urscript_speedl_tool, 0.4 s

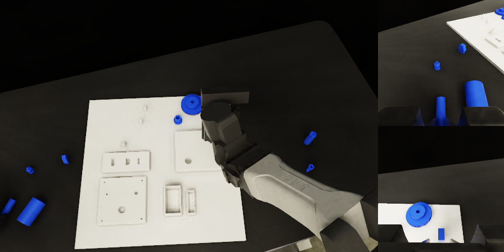R 64 708 363, -6 49 87, 100 1 7, 32. L -437 762 141, 35 47 81, 92 -1 -39, 12. Camera 777, 0 90 44, 100 0 0

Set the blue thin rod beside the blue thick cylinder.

speedl(in_tool([0.000, -0.001, -0.001, 0.00, 0.00, 0.00]), a=5) # right
rq_move(145) # right
speedl(in_tool([0.000, -0.002, -0.001, 0.00, 0.00, 0.00]), a=5) # left
rq_move(255) # left
